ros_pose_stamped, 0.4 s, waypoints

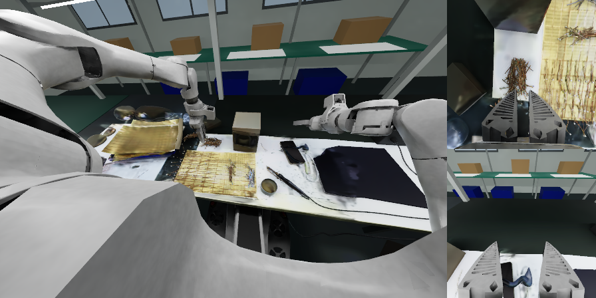R 459 -275 132, 76 1 -65, 2 -100 0, 119. L 383 286 57, 0 0 -100, -100 -7 0, 32. Base. Head 11 49. Camera -122 37 569, 64 17 -75, 16 -98 -9
right_pose: {position: {x: 0.4594, y: -0.2745, z: 0.1324}, orientation: {x: -0.907, y: -0.010, z: -0.421, w: 0.003}}
right_gripper: {position: 0.1190}
left_pose: {position: {x: 0.3834, y: 0.2857, z: 0.0571}, orientation: {x: -0.731, y: 0.682, z: -0.002, w: 0.001}}
left_gripper: {position: 0.0317}
base: {forward: 0.0000, left: 0.0000, turn_left: 0.000}
head: {pan: 0.189, tilt: 0.863}

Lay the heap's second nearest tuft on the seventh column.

right_pose: {position: {x: 0.4596, y: -0.2746, z: 0.1324}, orientation: {x: -0.907, y: -0.010, z: -0.421, w: 0.003}}
right_gripper: {position: 0.1196}
left_pose: {position: {x: 0.3844, y: 0.2499, z: 0.0372}, orientation: {x: -0.730, y: 0.684, z: -0.002, w: 0.001}}
left_gripper: {position: 0.0328}
base: {forward: -0.0001, left: 0.0001, turn_left: 0.000}
head: {pan: 0.189, tilt: 0.860}
